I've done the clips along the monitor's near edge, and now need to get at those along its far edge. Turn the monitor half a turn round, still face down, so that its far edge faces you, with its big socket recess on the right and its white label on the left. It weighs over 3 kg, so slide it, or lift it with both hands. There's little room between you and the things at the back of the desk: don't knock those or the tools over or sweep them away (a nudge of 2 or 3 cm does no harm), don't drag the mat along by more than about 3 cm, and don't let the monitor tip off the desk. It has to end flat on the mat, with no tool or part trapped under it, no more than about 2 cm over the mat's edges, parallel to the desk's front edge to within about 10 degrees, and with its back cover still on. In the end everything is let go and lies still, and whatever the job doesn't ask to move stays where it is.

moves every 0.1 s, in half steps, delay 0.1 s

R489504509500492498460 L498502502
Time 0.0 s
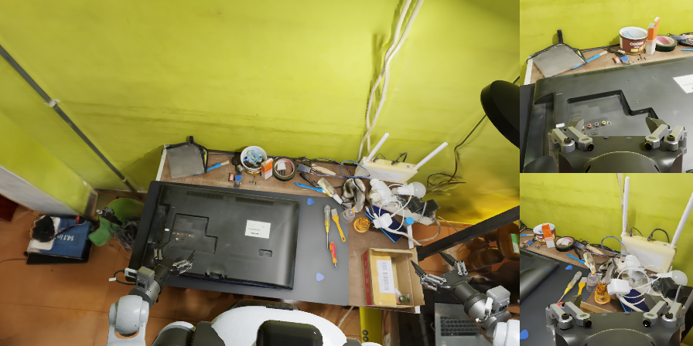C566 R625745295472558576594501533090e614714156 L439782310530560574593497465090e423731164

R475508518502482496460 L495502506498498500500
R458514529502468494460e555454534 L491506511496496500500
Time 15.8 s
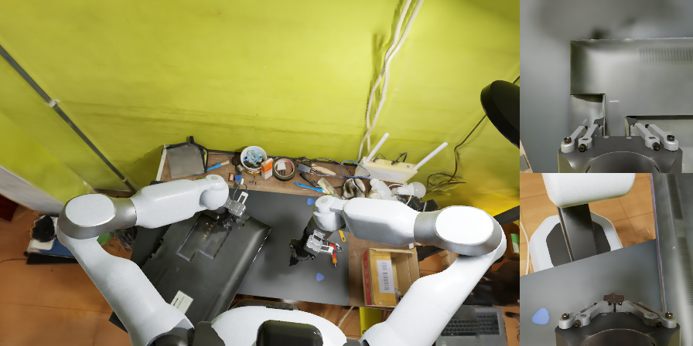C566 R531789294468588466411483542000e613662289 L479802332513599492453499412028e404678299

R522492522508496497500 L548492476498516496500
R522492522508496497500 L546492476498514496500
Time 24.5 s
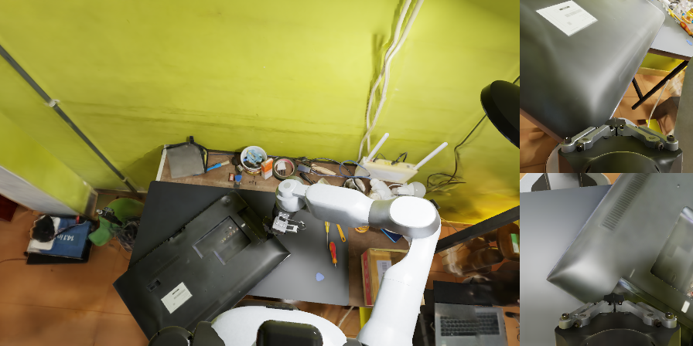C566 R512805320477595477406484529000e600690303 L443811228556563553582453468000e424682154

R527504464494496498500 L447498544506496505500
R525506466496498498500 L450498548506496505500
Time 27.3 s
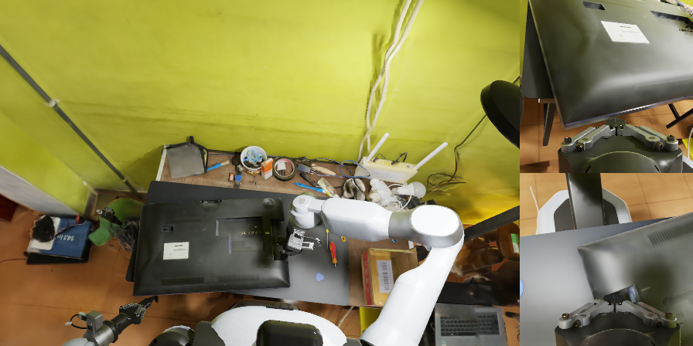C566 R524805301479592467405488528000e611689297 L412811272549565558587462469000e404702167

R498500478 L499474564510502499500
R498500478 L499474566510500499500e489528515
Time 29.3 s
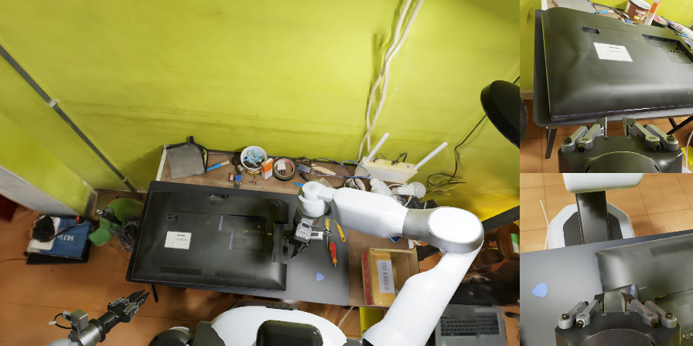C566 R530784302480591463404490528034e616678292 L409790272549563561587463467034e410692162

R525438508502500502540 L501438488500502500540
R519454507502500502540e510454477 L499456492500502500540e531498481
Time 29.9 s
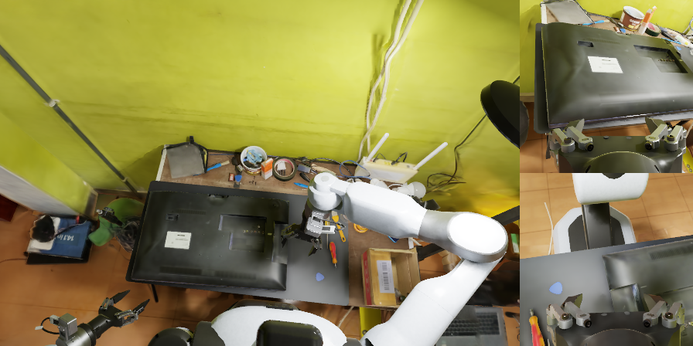C566 R533774303479591464404489528089e619670288 L409781270549563561587464467089e415689158

hold
hold
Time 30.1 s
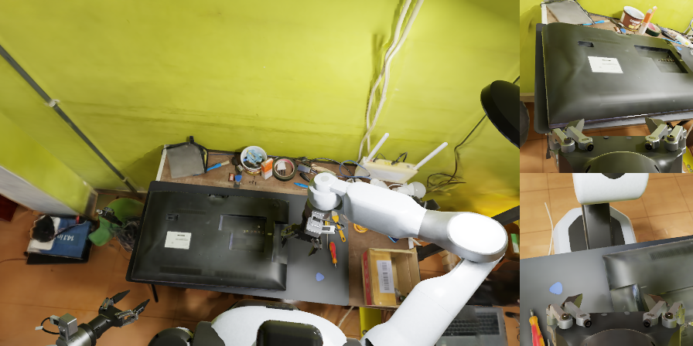C566 R533774303479591464404489528089e619670288 L409781270549563561587464467089e415689158

hold
hold
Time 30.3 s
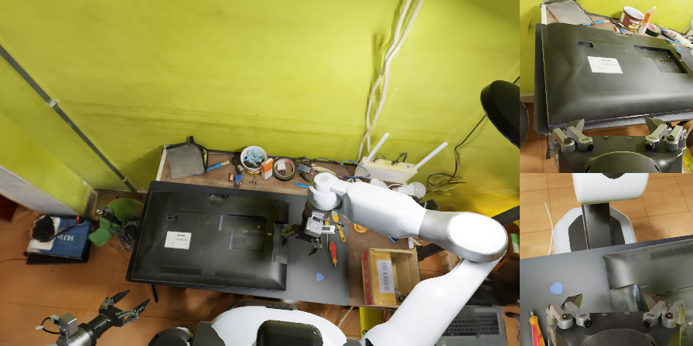C566 R533774303479591464404489528089e619670288 L409781270549563561587464467089e415689158

hold
hold
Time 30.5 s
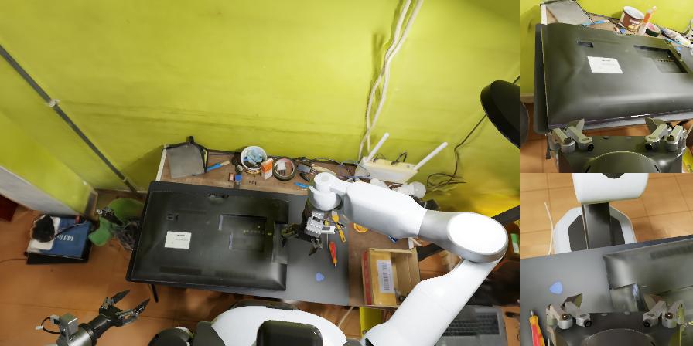C566 R533774303480591464404489528089e619670288 L409781270549563561587464467089e415689158

hold
hold
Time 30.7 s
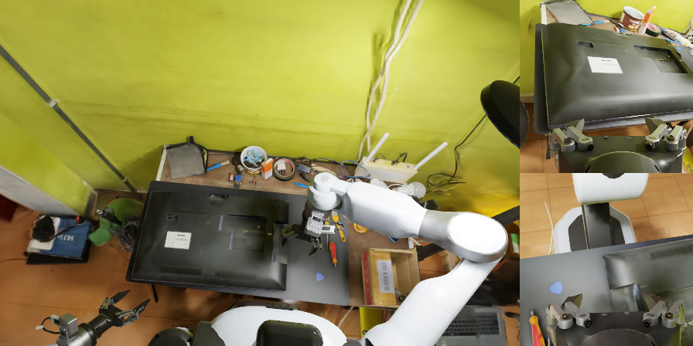C566 R533774303480591464404489528089e619670288 L409781270549563561587464467089e415689158

hold
hold
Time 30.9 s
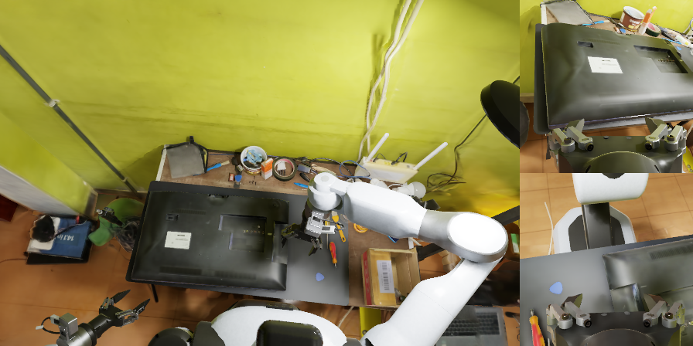C566 R533774303480591464404489528089e619670288 L409781270549563561587464467089e415689158

hold
hold
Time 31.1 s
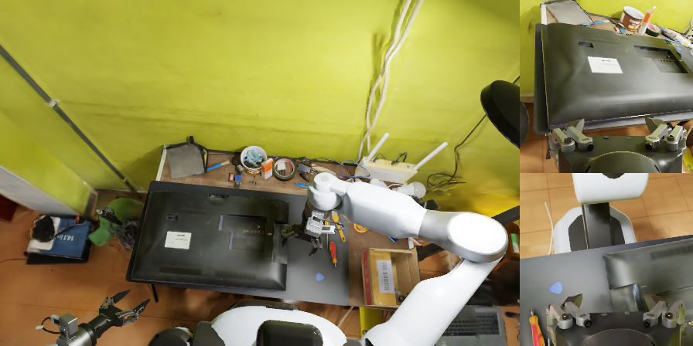C566 R533774303480591464404489528089e619670288 L409781270549563561587464467089e415689158

done
